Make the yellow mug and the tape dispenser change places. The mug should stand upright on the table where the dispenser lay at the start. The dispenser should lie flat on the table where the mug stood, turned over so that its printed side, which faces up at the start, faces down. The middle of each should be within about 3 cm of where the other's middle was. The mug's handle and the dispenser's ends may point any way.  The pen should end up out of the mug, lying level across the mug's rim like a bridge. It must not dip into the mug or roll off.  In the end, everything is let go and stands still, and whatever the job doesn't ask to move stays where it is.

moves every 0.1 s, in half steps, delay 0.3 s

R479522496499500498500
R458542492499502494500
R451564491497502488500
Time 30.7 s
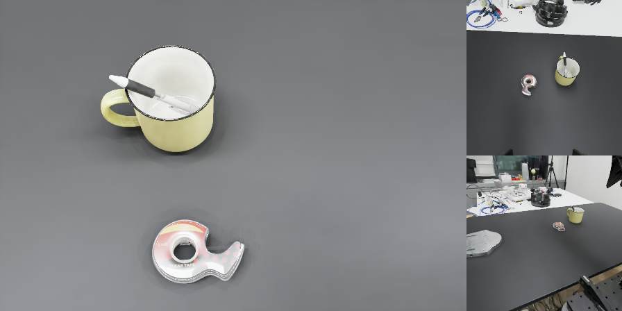C564 R546569299425566507507497600074

R447584489496504481500
R445580486498504485500
R448574486499504487500
R447572485499504487500
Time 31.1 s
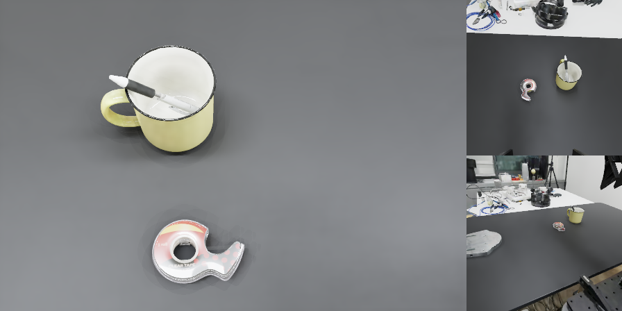C564 R539572299425566507507497600074

R444570487497504488500
R444568487497504488500
R445572486497504488500
R445574486497504488500
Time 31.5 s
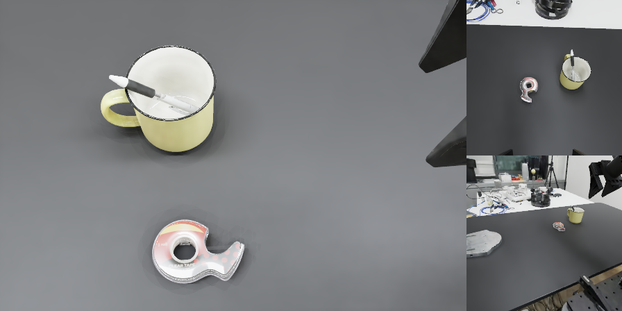C564 R530583298429570508508498600074

R447572485497504488500
R447574485497504488500
R444576484497504488500
R447574485497504488500
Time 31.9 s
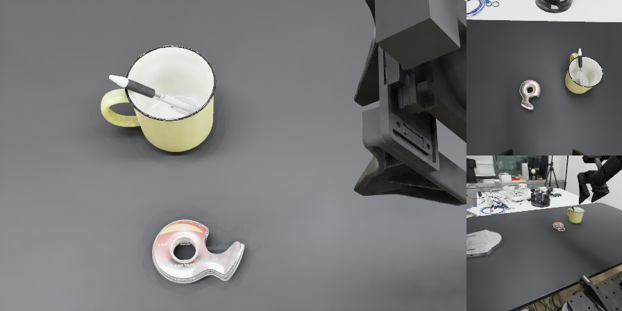C564 R520592296432573508509498600074

R446578483499504487500
R447576485499504487500
R450574483499504487500
R471560487498504489500
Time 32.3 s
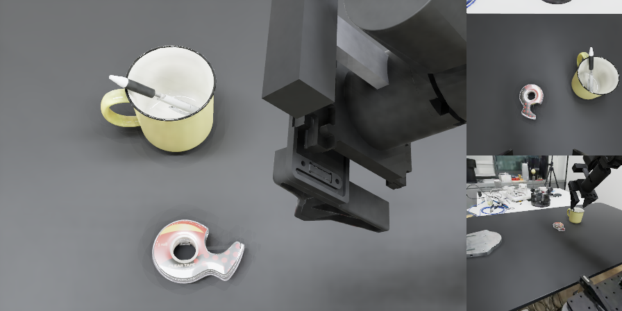C564 R511602295436576508511499599074

R481558488498504489500
R482554489498502489500
R480554489500502488500
R488556488500502488500
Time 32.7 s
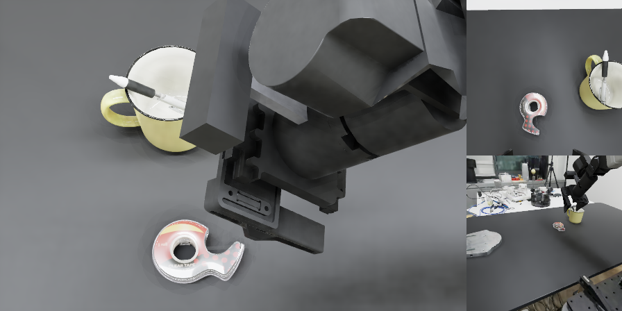C564 R502609293438578508512500599074

R493554488500502488500
R496550489500502488500
R496546489500502488500
R498546489500500488500
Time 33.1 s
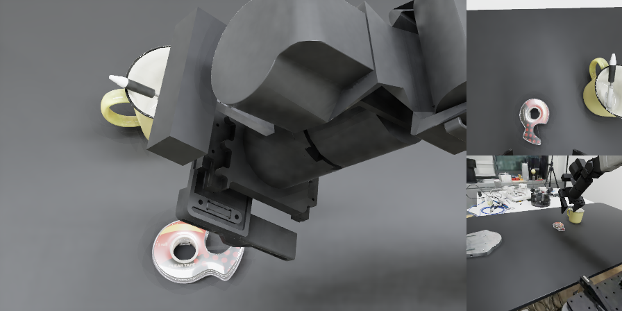C564 R498612293439579508513500599074

R498548489500500488500
R501548490500500488500
R506546490500500488500
R508542491500500488500
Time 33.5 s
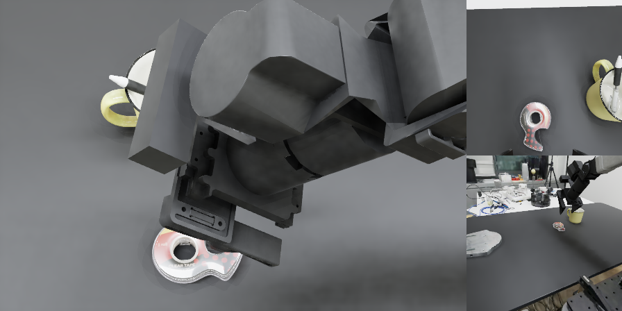C564 R495614292439579508513500599074

R511538491498500489500
R511538491499500491500
R511538491499500491500
R511538491499500491500
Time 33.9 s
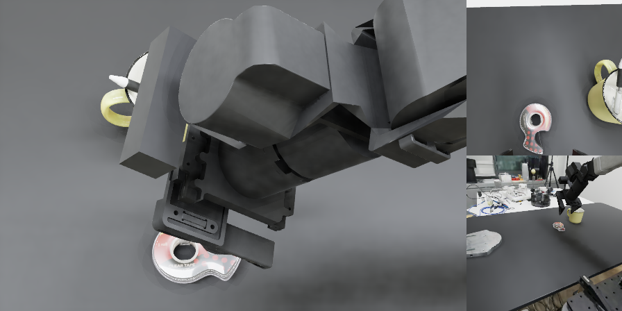C564 R494615292440579508513500599074

R511536491499500491500
R510526494500500493500
R508514498
R505506501
R504504502
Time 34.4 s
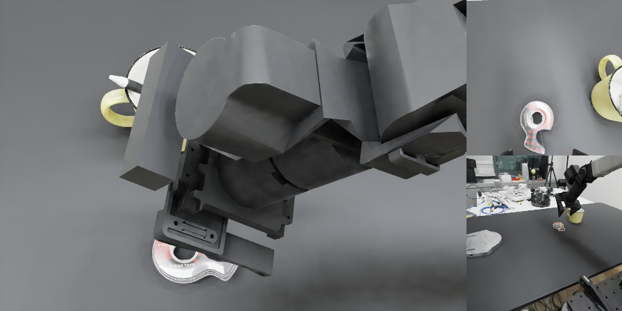C564 R495618291442581508513500599074

R504504502
R504504502
R503502501
R503504501
hold
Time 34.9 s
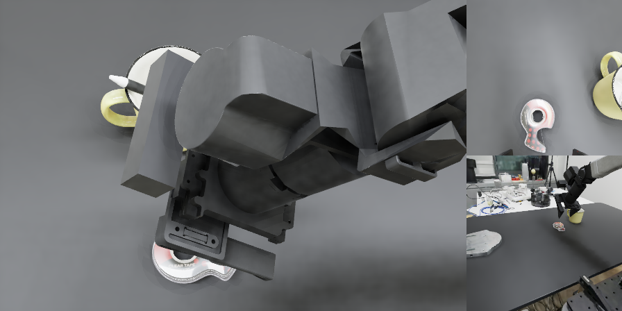C564 R495619291443582508513499599074

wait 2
R503504501
hold
R503504501
hold
R494518497
R485534495
R473548493
R460546491
R444530491500500507500
R434508490498500513500
R440490493499500514500
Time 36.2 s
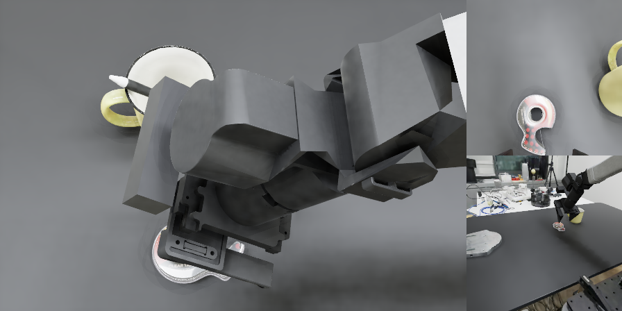C564 R496628291447584509513498599074

R450486494499500514500
R456490496498500513500
R458494499500500512500
R462496499500500512500
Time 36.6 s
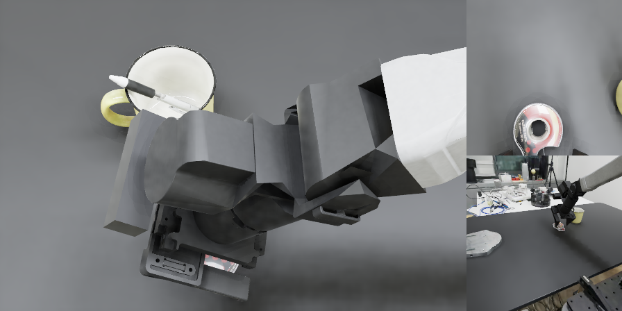C564 R492636290448585509513498599074

R463492501500500512500
R463488501500500512500
R463488501500500512500
R466494501499500510500
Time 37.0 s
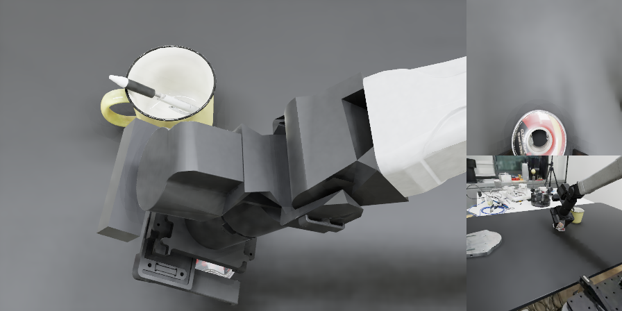C564 R490639290447585508513498599074

R470496504500500507500
R474496503500500507500
R479494503500500507500
R480496502
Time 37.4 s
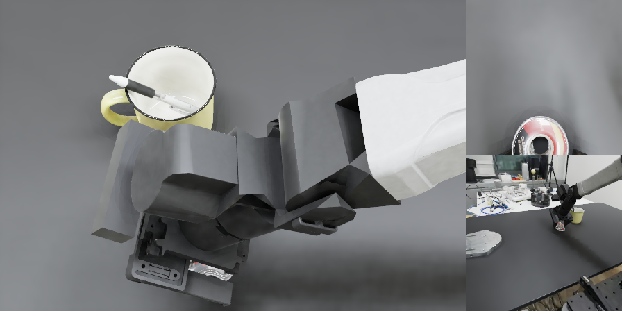C564 R487640290446584508513499599074

R481496504
R481496504
R483496503
R489496502
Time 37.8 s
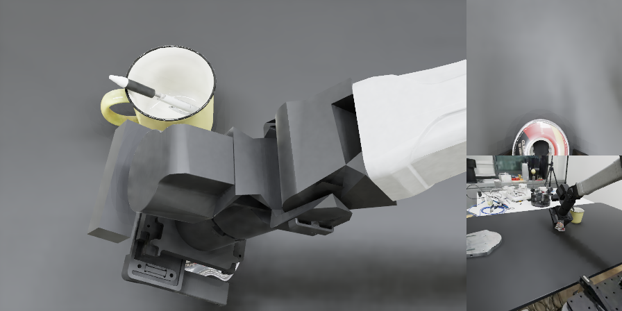C564 R487640290445583508513499599074

R494496501
R497496502
R497496502
R497496499
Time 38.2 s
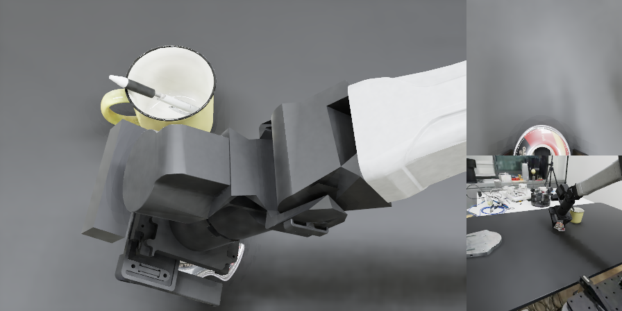C564 R485640290444582508513499599073

R497496499
R497496499
R500496500
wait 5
R500498500500500500493
R500498500500500500493
R500498500500500500485
R500498500500500500485
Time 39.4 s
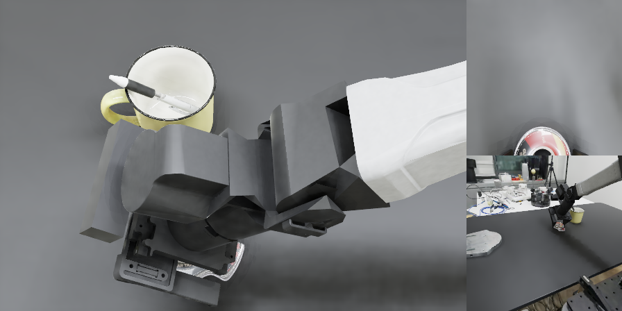C564 R484640290443582508513499599071

R502498499500500500485
R500498500500500500485
R500498500500500500493
R500498500500500500493
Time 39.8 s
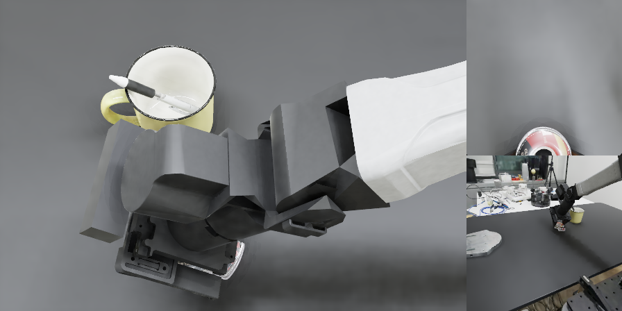C564 R484640290443582508513499599061

R500498500500500500493
hold
hold
hold
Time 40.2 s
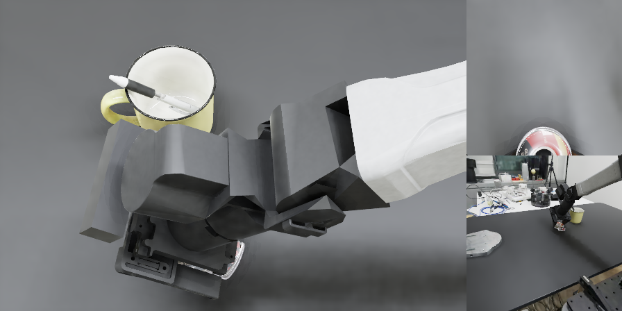C564 R484640290443582508513499599061

R512472497
R524446498499500503490
R552440498499496503490
R571434498500494504490
R555438498500494507490
R559452498500492507490
R568466497500488507490
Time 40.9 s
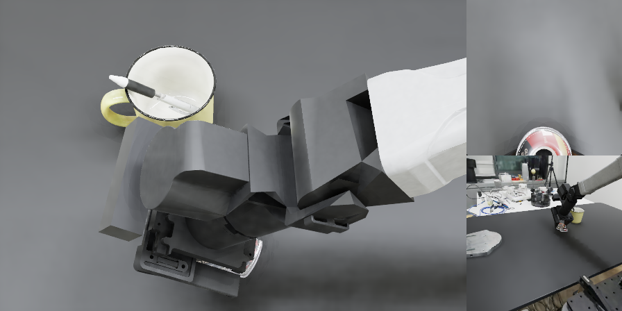C564 R491638290445583508513499599061

R589478497501486502490
R562480496500488500490
R560476495499488503490
R565474497499488505490
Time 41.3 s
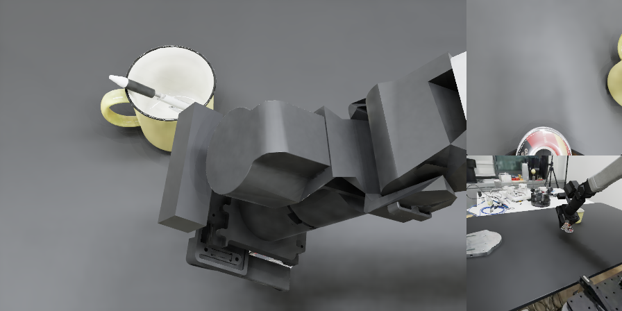C564 R501634290443582507510499599061

R586476496499488503490
R560476495500490504490
R559480498499488505490
R568482497499488505490
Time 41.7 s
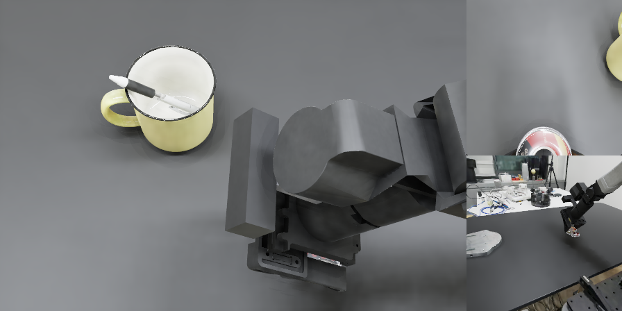C564 R513634290444583504506499600061

R589484497498486501490
R562484499499490503490
R558486501500490504490
R564488502500490504490
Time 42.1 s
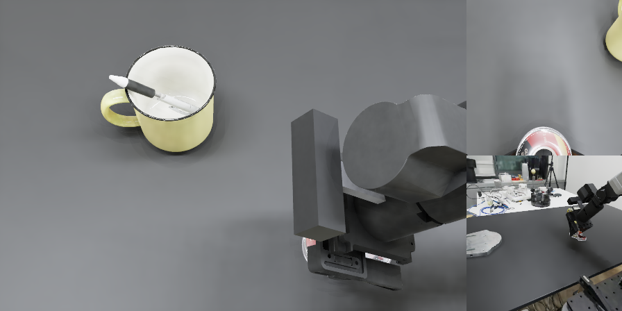C564 R525633290444583501501499600061

R575492502499490503490
R552492502499492503490
R538500501499492503490
R531508501500492504490
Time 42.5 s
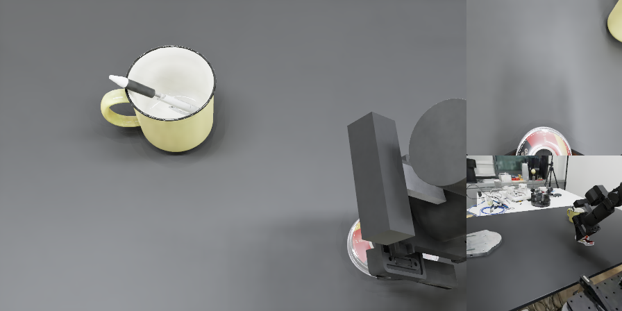C564 R536633289444583499497499600061

R534514503499494503490
R530510503
R520506502
R511504503
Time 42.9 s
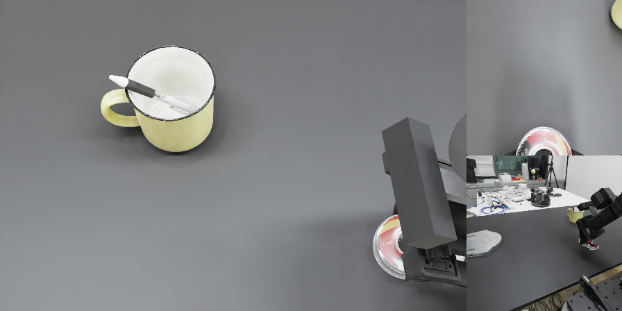C564 R541634289443582497494499600061

R510506501
R514512504
R515516503
R515522503
